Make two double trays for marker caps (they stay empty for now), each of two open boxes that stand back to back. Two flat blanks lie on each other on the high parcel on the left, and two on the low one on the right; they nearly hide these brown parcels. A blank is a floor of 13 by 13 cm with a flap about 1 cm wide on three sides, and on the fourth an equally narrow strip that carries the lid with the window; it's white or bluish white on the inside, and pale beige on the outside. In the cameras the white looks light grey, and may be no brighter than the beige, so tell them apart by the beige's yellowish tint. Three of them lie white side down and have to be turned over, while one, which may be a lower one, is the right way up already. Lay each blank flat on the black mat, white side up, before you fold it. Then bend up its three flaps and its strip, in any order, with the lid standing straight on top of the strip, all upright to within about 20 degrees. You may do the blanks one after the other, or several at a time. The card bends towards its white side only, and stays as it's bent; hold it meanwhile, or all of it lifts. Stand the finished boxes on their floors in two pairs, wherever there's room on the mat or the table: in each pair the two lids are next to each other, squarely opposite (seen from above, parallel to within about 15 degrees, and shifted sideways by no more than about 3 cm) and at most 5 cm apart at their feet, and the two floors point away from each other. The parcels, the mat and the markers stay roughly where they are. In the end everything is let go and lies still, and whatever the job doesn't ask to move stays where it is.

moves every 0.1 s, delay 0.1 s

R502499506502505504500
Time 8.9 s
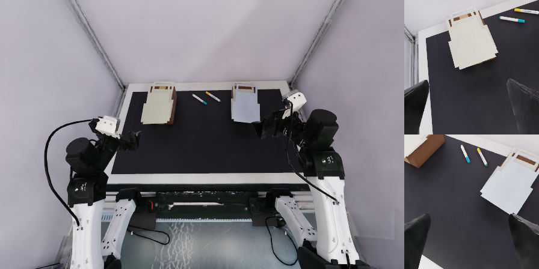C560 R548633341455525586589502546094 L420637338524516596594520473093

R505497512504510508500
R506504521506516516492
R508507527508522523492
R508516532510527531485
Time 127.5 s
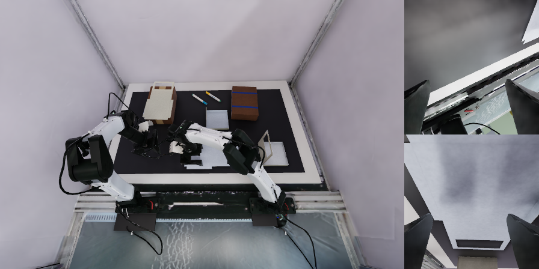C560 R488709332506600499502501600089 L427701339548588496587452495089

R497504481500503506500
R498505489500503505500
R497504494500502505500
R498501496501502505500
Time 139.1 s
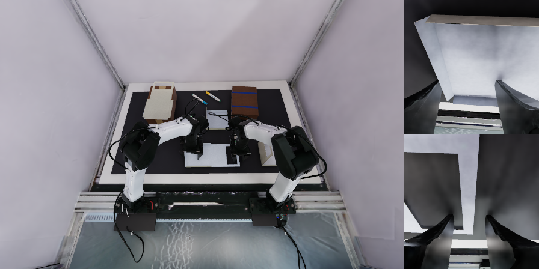C560 R536715334502600497600498500036 L475714339494600496600506497062

R506506496 L492515506503500494510
R505506496 L492518503503500493500
R506506496 L488520500501500500494
R506506496 L483521498500500508494
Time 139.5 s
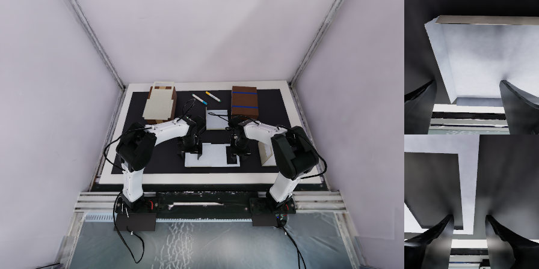C560 R536715334502600497600498500036 L473714339498600497600502498073

R506506496 L483521498500500511495
R505506496 L481522498500500517494
R505506496 L480523498500500521494
R505506496 L483522501501500522491
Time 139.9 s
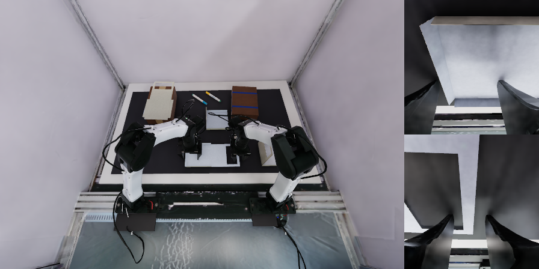C560 R536715334502600497600498500036 L474715338501600497600499498067

R506506496 L483522502502500522494
R506506496 L483523502502500520500
R505506496 L485522503502500517500
R505506496 L487522504503500514500
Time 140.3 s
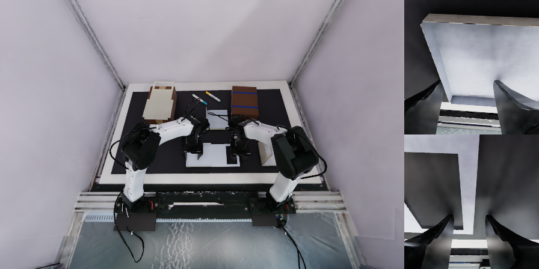C560 R536715334502600497600498500036 L475714338493600496600507498058

R505506496 L489522505503500512500
R506506496 L491521506503500511500
R506506496 L491522506503500510500
R505506496 L491522506503500510500
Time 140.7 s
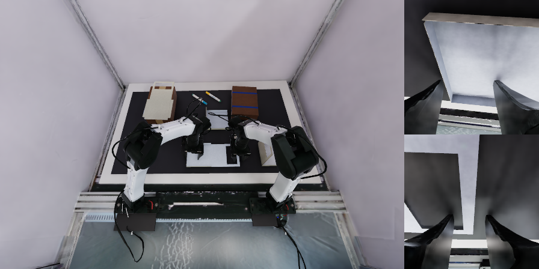C560 R536715334502600497600498500036 L475713338490599496599510497057

R506506496 L491522506504500509500
R506506496 L491522506504500509500
R505506496 L491522506504500509500
R505506496 L491522506504500509500
R506506496 L491522506504500508500
R506506496 L491522506503500508500
R506506496 L491522506503500508500
R501505495500504499500 L492521507504501500510
R497503495500505500500 L494520508504503492510
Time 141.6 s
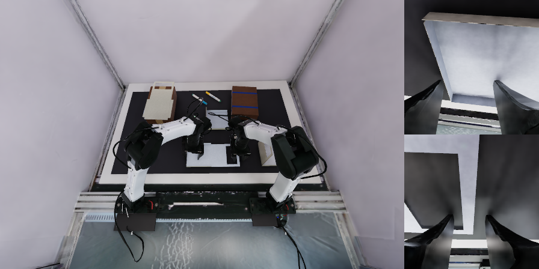C560 R536715334502600497600498500036 L475713339489599496599511497057

R498503495500504500487 L485524504503502493516
R499503495500503500487 L480527500501502496510
R500503495500502500481 L476529498499501504507
R500503496500501500489 L474531497499501510500
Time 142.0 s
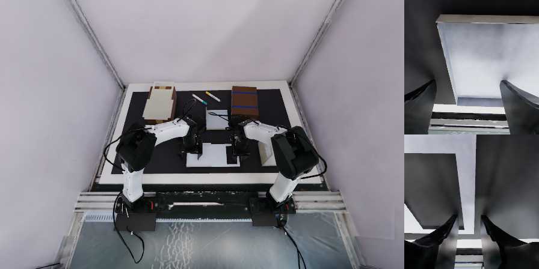C560 R536715334502600497600498498023 L473714338498600498600502498074

R499503495500501500486 L474530497499501512500
R499503495500501500493 L475530496499501513500
R499500494499501501495 L475529497499501513500
R499498494 L476529498500501513500
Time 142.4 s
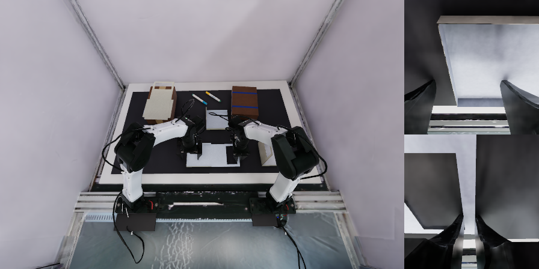C560 R536715334502600498600498497012 L473714338500600498600500498075

R498493494498500503500 L475529498499501513500
R496488494498499506500 L475529497499501513500
R495486495499499510500 L475529498499501513500
R494484497500499513500 L475530497499501513500
R491484499501498518500 L475529497499501513500
R489486501501497521500 L475530497499501513500
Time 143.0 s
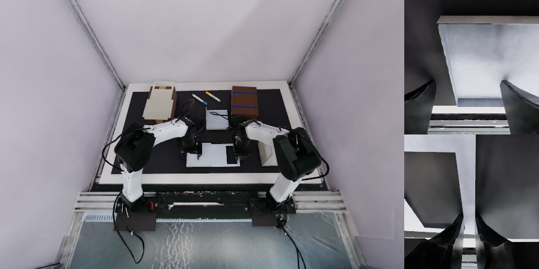C560 R536714334498600498600502496012 L473714338500600498600500498075

R488492500501497523512 L475529497499501513500
R487497500501497525512 L475529497499501513500
R485496497500498524510 L475529497499501513500
R485492499501499522500 L475529497499501513500
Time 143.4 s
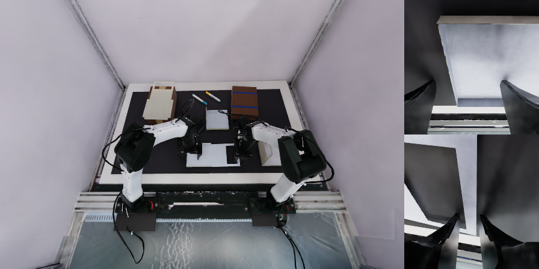C560 R535714333483599497599516496022 L473714338500600498600500498075

R484486499501500516500 L475529497499501513500
R485481499500501511500 L475529497499501513500
R483470501505504505500 L475529497499501513500
R481459504510507502500 L475529497499501513500
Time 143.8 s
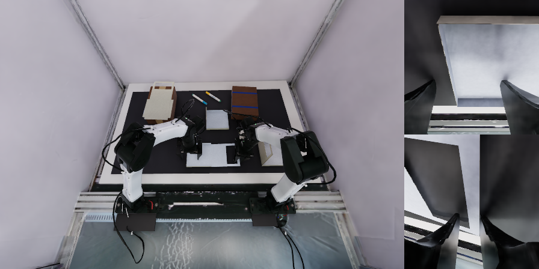C560 R534713333472596497596528493023 L473714338500600498600500498075

R475448506517510498500 L475530497499501513500
R471444508522512495500 L475530497499501513500
R464444510525512495500 L475529497499501513500
R458446512527512497500 L475529497499501513500
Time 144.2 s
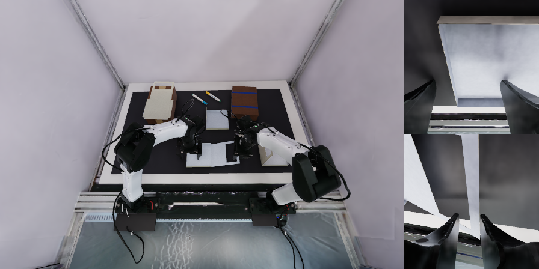C560 R532702333483597514598519493024 L473714338500600498600500498075

R451451511527510500500 L475529497499501513500
R449455511528509500500 L475529497499501513500
R463462514526509499500 L475529497499501513500
R473467516524508499500 L475529497499501513500
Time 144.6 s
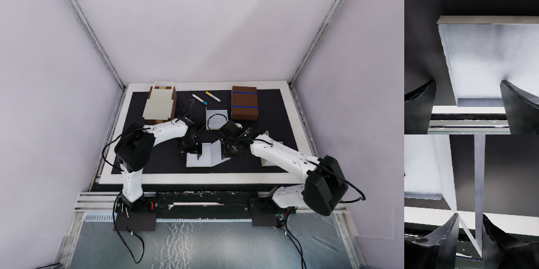C560 R518693330487594532599516495024 L473714338500600498600500498075

R481471519523509499494 L475529497499501513500
R483472520524509498494 L475529497499501513500
R477472518526508498490 L475529497499501513500
R472475515528507498493 L475529497499501513500
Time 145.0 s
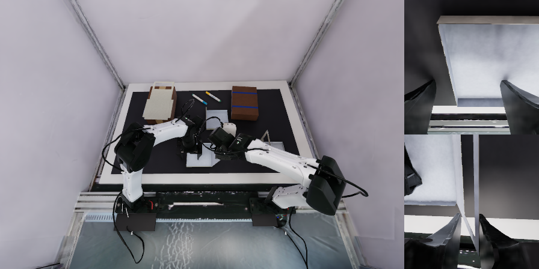C560 R511688330493586550599511495018 L473714338500600498600500498075

R468481511520504499495 L475529497499501513500
R466486509512501500500 L475529497499501513500
R474485512507502502500 L475529497499501513500
R484485512506502503500 L475529497499501513500
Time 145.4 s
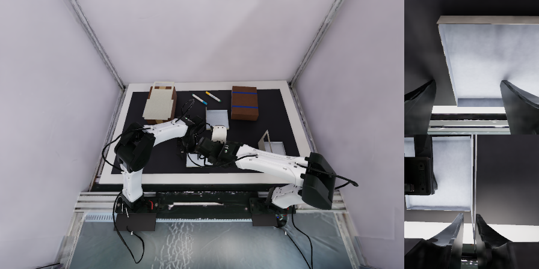C560 R502687330496579561600507498013 L473714338500600498600500498075

R492485509506503503500 L475529497499501513500
R495485508506502502500 L475529497499501513500
R495486508506502502500 L475530497499501513500
R495486508505502502500 L475529497499501513500
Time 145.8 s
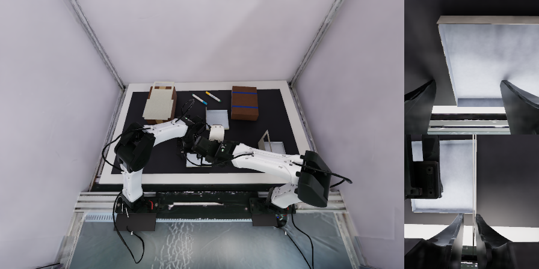C560 R500687330496579562600507497013 L473714338500600498600500498075

R495487507504502502500 L475529497499501513500
R497491505503501502500 L475529497499501513500
R500497502 L475529497499501513500
L475529497499501513500
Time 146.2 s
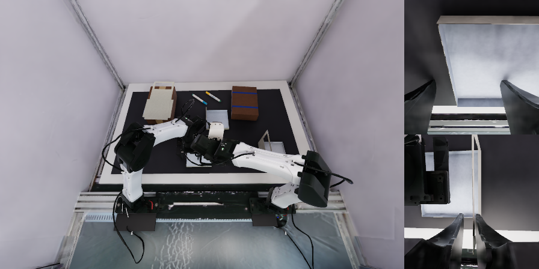C560 R499683332495576565599510496013 L473714338500600498600500498075

L475529497499501513500
L475529497499501513500
L475529497499501513500
L475529497499501513500
L475529497499501513500
R501502499 L475530497499501513500
L475530497499501513500
L475529497499501513500
L475529497499501513500
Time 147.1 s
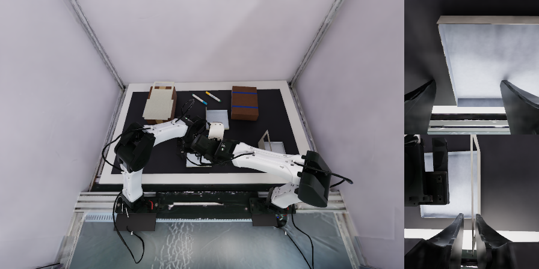C560 R499683333496576565599510496013 L473714338500600498600500498075

L475529497499501513500
L475529497499501513500
L475529497499501513500
R504499500500500497495 L475529497499501513500
R509500499500500494495 L475529497499502513500
R507499499500500492494 L486513499500501505510
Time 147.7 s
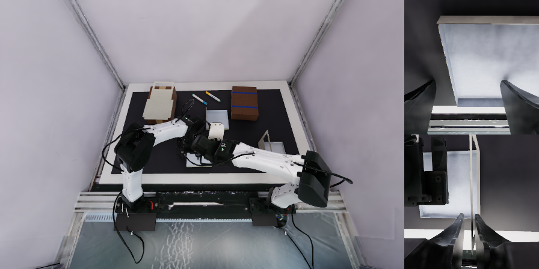C560 R499684332496576565599509496009 L473714338500600498600500498075

R506499500500500491495 L497496502501501498510
R503498500500500493495 L495492500500501499508
R499498501500500495500 L496487498499501501500
R497497502 L495478499500501501507
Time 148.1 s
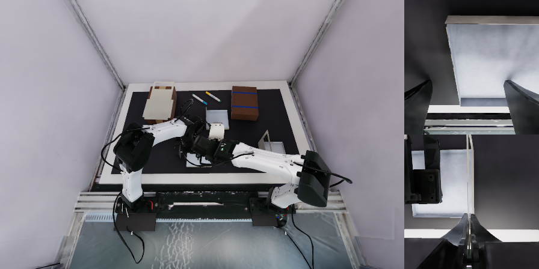C560 R501684332499576565600505496002 L472714338500600497600500497084

R496497502 L495468500500501501507
R496497503 L493465503501502500505
R497499502500500498505 L493463508504502498500
R498500502 L482460512507504498500
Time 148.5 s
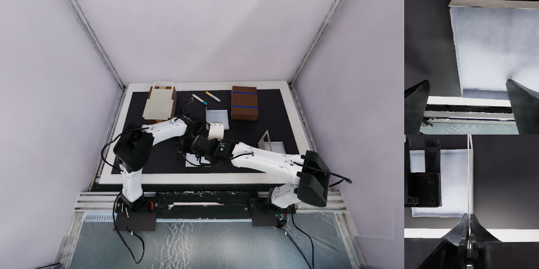C560 R500683332499576565600505496001 L470712337497600493600503497091

L472455515510506499500
R501500501 L463452524517510502500
R503500500 L457452530523514505500
R504498499500500497500 L457458538531519508495
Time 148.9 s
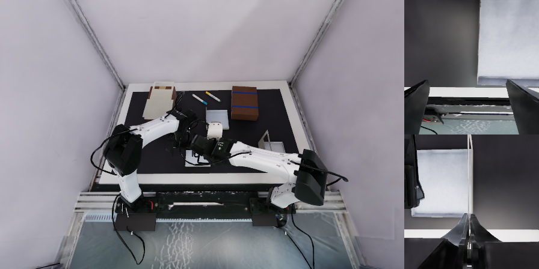C560 R500684332500576565600504496001 L465704340497600499600502494091

R505497498500500496500 L459465544537522511495
R505492498499500495500 L465469551543525513490
R504488499499501494500 L471469557547526513490
R497485502499501494500 L475466560550527513490
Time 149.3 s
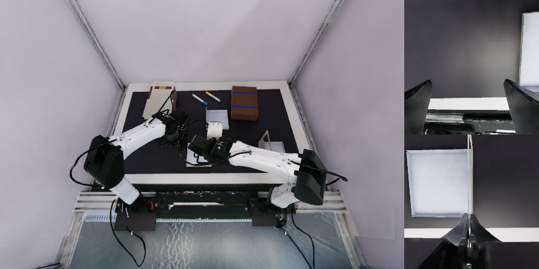C560 R500682332502576565600500496001 L451696348491595530595517475082

R491484505500500494500 L478461561552527512490
R481487510500500496500 L480454561554528512490
R474490515500499497500 L481448562556528511490
R469495523 L483441560558528511490
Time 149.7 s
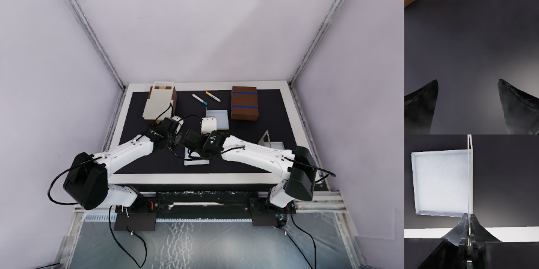C560 R496677334504576565600497497001 L444695356493580560584537461070

R467498529499498498500 L484434557560528511490
R475501535 L485434551559528511490
R482501540499498499500 L484434544559529511490
R496502544 L483445536551525510490
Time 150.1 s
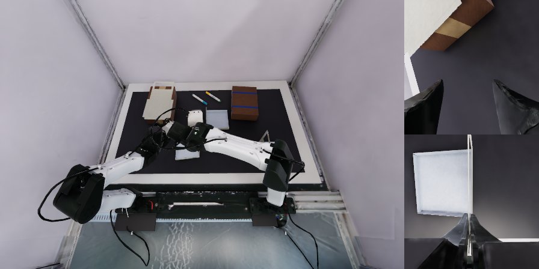C560 R483675343504575566600496498001 L434692366505549587567563461055

R501501545 L482456530544522510492
R502501545498497501500 L486468523533516508494
R500501545498497502500 L492472517524512505500
R498502543498497503500 L502465515520509502500
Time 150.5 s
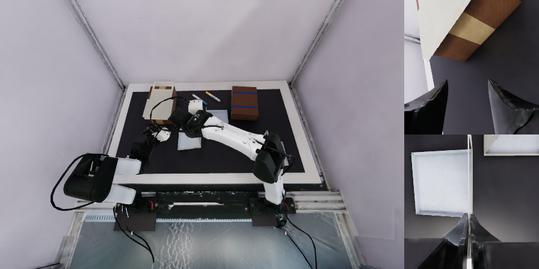C560 R485676357508575565600493496001 L424696371513532594557575466045

R498502542498497503500 L504466512516506500500
R497502540498497504500 L503472509513503499500
R496502538498497504500 L503476507511502499500
R495502537498497504500 L503477507510502499500
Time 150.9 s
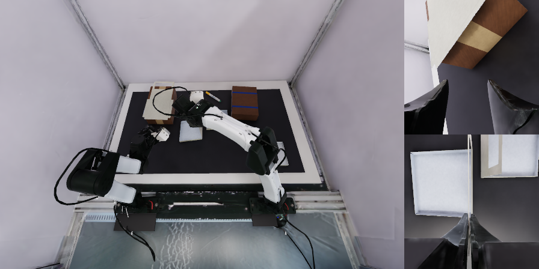C560 R486676370509576565600492496001 L425694372517526595555578469044

R495502536498497503500 L502477506510502499500
R496503534498497503500 L503477506510502499500
R498505531498498502500 L503476506510502499500
R499506525497498502500 L502478506509502499500
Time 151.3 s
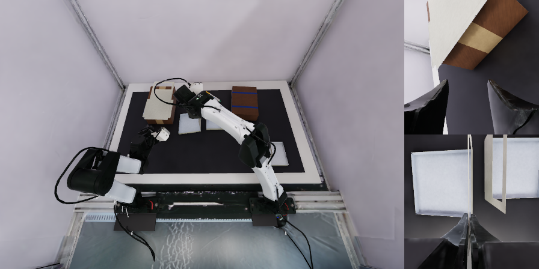C560 R485676380507575566600494496001 L425693372517525595555578470044

R498505520498498502500 L502482505507502499500
R498505513498498502500 L501486504505501500500
R498504508498498503500 L500489503504500500500
R498503505498499503500 L500492502
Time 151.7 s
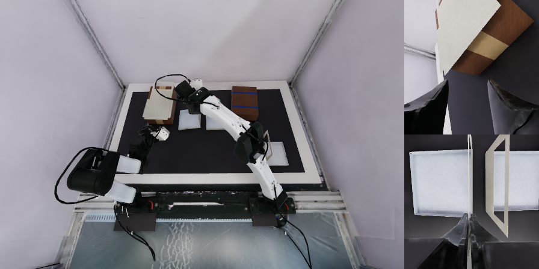C560 R484677387507575566600494496001 L425690373519520596555579473044

R499502504498499503500 L500494502
R499502504498499503500 L500497501
R500502503498499503500
R500502503498499503500
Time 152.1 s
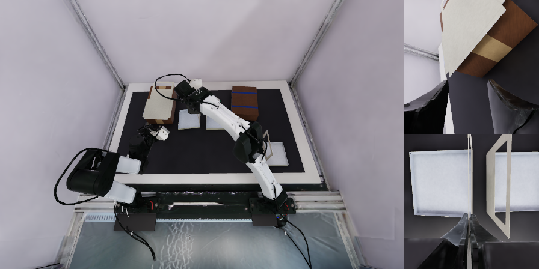C560 R484677388507575566600494496001 L425688373519518597555580475044

R500502503498499503500
R499501502
R498501501
R497500500
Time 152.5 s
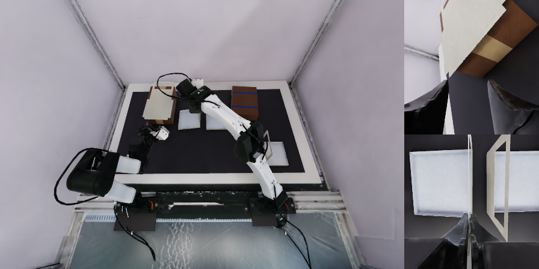C560 R485678388505576564600496496001 L425688373519517597555580475044

R497500500
R498500501
hold
hold
hold
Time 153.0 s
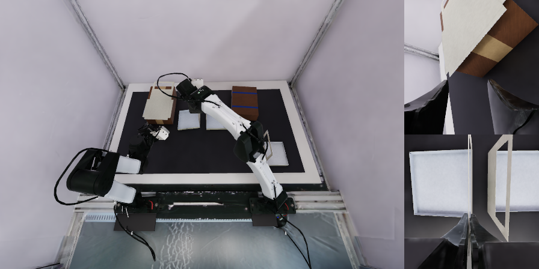C560 R485678388505577564600497497001 L425688373519517597555580475044

hold
hold
hold
hold
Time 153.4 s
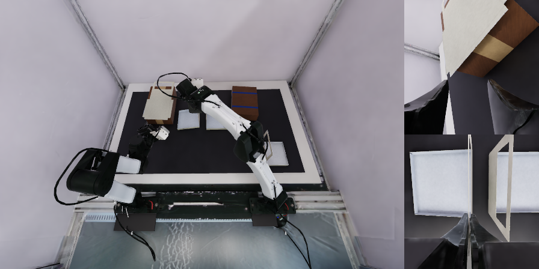C560 R484677389504576564600497497001 L425688374519517597555580475044

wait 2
R501503502501500500490 L499500501500500502500
R501505506502500501499 L498499501501500504500
R505509506 L497498502501500507500
R508509505 L497499503502499510500
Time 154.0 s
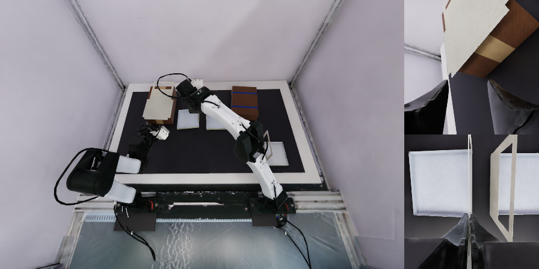C560 R484680389504576565600497497001 L425688374519517597553581476044

R509503503501500500499 L497500504502499513500
R508493502 L497501504502499514500
R508493500 L497504505502499515500
R508494499500501501499 L498504505502499515500
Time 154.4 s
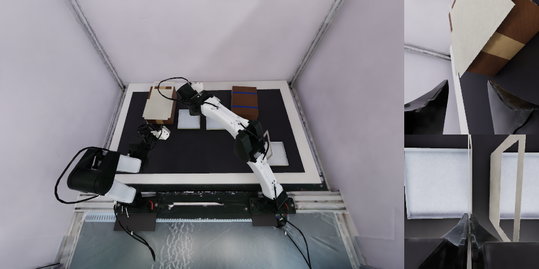C560 R484684390504576565600496498001 L424686375516516597544587478044

R508494499500501501514 L498504505502499516500
R508494499499501500510 L498502505502499516500
R508492496499502500508 L498501505503499516500
R507489492 L498502505503499515500
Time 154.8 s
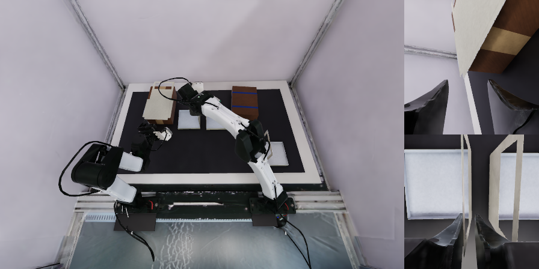C560 R485685390505576565600496498012 L424687376513517598531593480044

R507485484 L498503504502499515500
R508482477 L498502504502500515500
R509476469500502500506 L498501504503500515500
R506464464501502502506 L499502505503500515500
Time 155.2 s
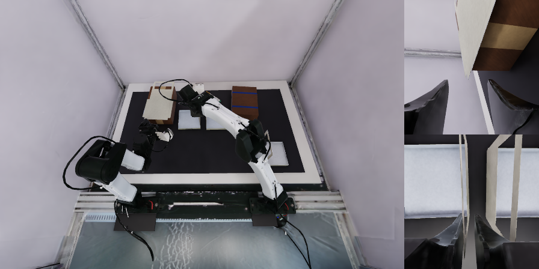C560 R486687388506577563600494497011 L423687378510516598518597482044

R504458464503502503505 L499504505502499515500
R505460467503503502500 L499503504502499514500
R511463463502502501500 L500502505502500511500
R516465458500500500500 L500504505501500509500
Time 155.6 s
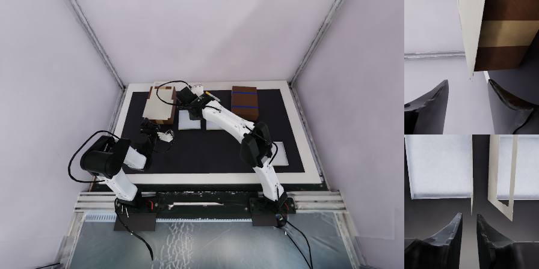C560 R485680380503577564600496499016 L423688379508515599505599484044

R531467453498495500500 L501506507500500506500
R542464454497491501500 L501507508500500504500
R560468462495487501509 L501508508
R569472472494483502509 L501508508
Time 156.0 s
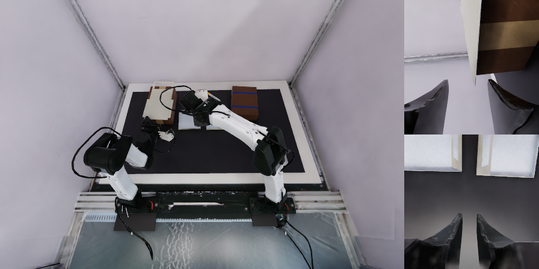C560 R492675366502580561600494505017 L424688382507514599499599486044

R579482480493483501512 L500508508500500500500
R582490481492482500506 L501507509
R578493478491480500509 L501507509
R574493475491478500505 L502508508
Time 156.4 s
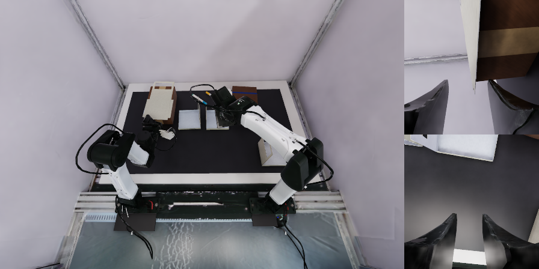C560 R516670361497583555599494514030 L424688384507514599498599487044

R574493474491477501509 L501508508500501500500
R574496470490477500506 L501510508
R575498468489478500509 L501510507
R573499468489478500506 L500508507
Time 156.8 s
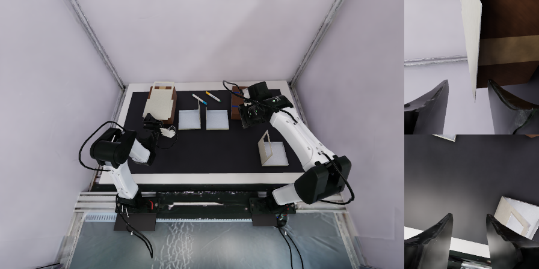C560 R545668358490587548596496527040 L425689387507513599498599488044

R566499470490482501508 L500507505
R558498473491485501505 L500509504
R539495480494490502500 L499510502499501500491
R525492488497494503500 L499510501498501500491
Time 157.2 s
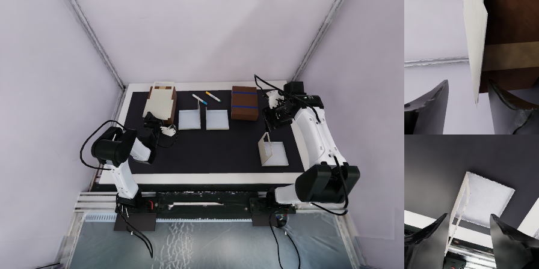C560 R570668352489591539594496535048 L425689389507511599499599489043

R509494492498496503500 L499509500499501500494
R499497493497496504500 L499508499
R494497492498497504500 L499508499
R494496493498498504500 L499507499
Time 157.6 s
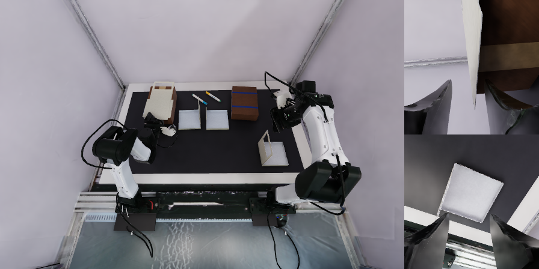C560 R576667351489592539593496537048 L425689389507511599499599489036

R494496493498498504500 L500504499
R494496493498498504500
R495497494499499503500 L501501499
R497498495 L501502499
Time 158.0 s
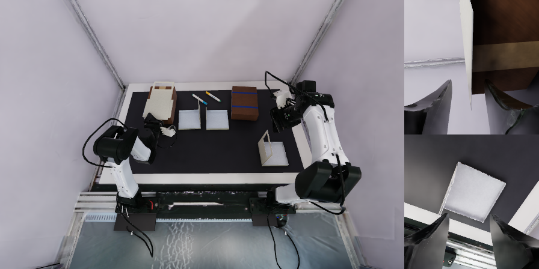C560 R575667351486592537592498539048 L425690389508512599499599488036

R498499497 L500503499
R499499498 L500503499
L500503499
L500502499
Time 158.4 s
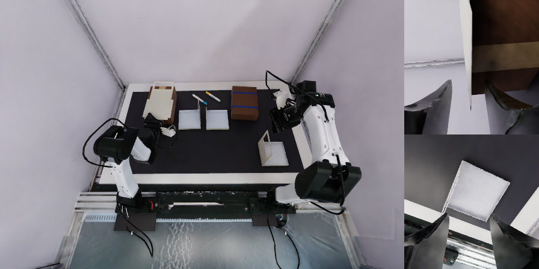C560 R575667350484592536592500539048 L425691389508512599499599488036

hold
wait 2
L500499499499500500486
L500497499500499500486
L500491499502500500479
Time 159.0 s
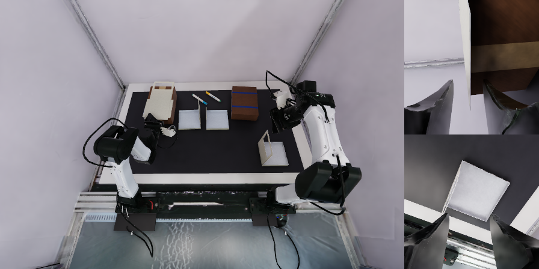C560 R575666350484592537592500539048 L425691389508512599498599488027

L500486499505500500488
L500482499506499500486
L500478499507500500493
L500473499507500499491
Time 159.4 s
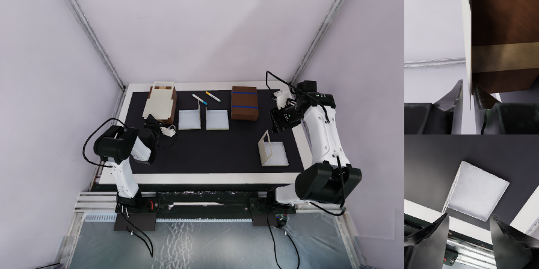C560 R575666350485592537592500539048 L425690390508511599498599490008

L500466499508499499500
L500458495510499499500
L499456491510500499500
L499469491507499500499
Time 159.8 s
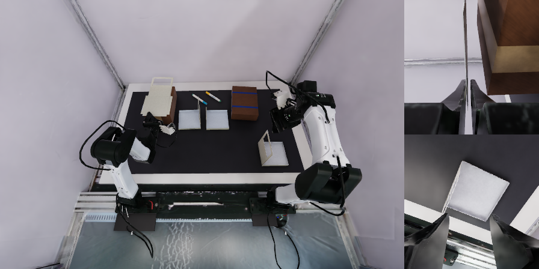C560 R575666350485592537592500539048 L425684390508505600499600495001

L499482494503499500499
L500492497
L499495498
L499495498
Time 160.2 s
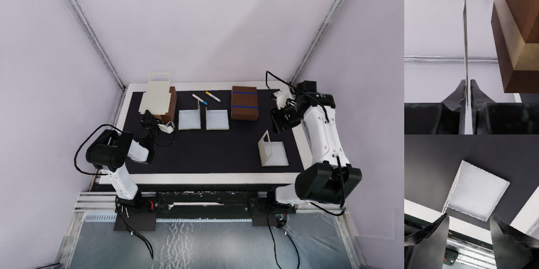C560 R575666350484592537592500539048 L425678388508499600500600501001

L500495498
L499495498
L499496498
hold
